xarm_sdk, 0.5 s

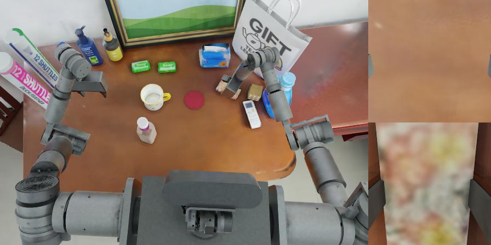R 566 -133 20, 8 15 -98, 88 -47 0, 50. L 452 428 154, -1 0 -100, 0 -100 0, 80. Camera 4 39 1196, 32 2 -95, 5 -100 0
right.set_servo_cartesian([565.8, -132.6, 19.6, 179.9, -10.1, 62.0])
right.set_gripper_position(534)
left.set_servo_cartesian([451.5, 427.8, 154.2, -179.8, 0.8, 0.1])
left.set_gripper_position(850)

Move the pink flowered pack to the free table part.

right.set_servo_cartesian([561.0, -129.1, 26.7, 180.0, -10.1, 62.1])
right.set_gripper_position(512)
left.set_servo_cartesian([453.3, 426.5, 155.2, -179.8, 0.7, 0.1])
